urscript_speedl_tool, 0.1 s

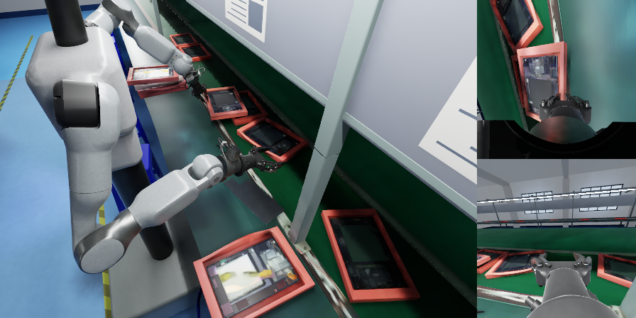R 148 647 701, 80 28 53, 55 2 -84, 89. L -186 779 1313, 35 91 23, -89 40 -23, 17. Camera 852, 0 69 72, 100 0 0

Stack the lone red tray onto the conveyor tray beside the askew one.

speedl(in_tool([0.000, 0.000, 0.000, 0.00, 0.00, 0.00]), a=5) # right
rq_move(0) # right
speedl(in_tool([0.061, -0.236, 0.095, -0.08, -0.09, -0.23]), a=5) # left
rq_move(255) # left
